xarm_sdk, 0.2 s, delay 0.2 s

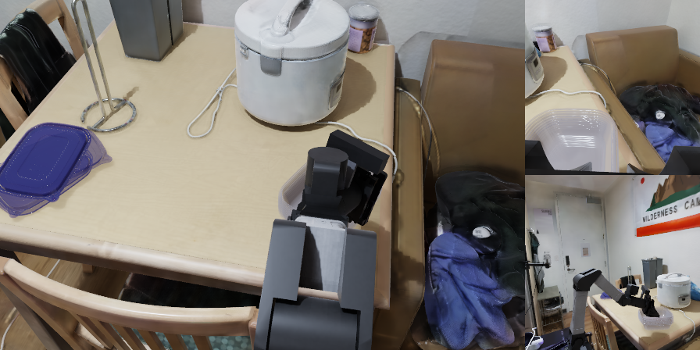R 480 -54 114, 85 -43 -31, -46 -89 -2, 38. Camera -116 8 753, 68 14 -72, 20 -98 0
arm.set_servo_cartesian([479.8, -54.1, 114.2, -175.9, -71.8, -31.4])
arm.set_gripper_position(436)

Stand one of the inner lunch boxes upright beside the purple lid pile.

arm.set_servo_cartesian([476.9, -54.0, 96.0, -179.4, -70.2, -28.1])
arm.set_gripper_position(438)
